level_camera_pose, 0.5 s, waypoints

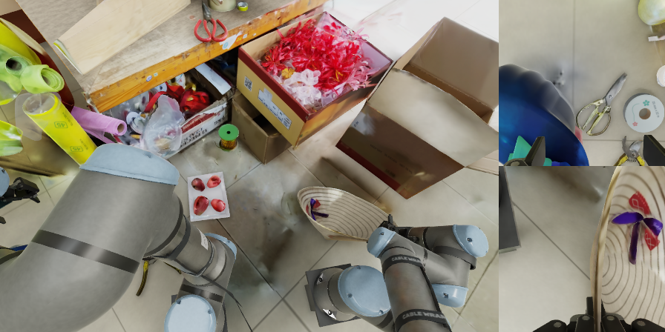R 478 866 199, -29 94 20, 8 -18 98, 4. L -599 735 240, 1 100 0, 73 0 68, 88. Camera 1096, 6 87 49, 100 -7 0
R620717300471594520508482598004 L350684310501600500573500568088

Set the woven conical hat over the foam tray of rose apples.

R618709301471594518510484598000
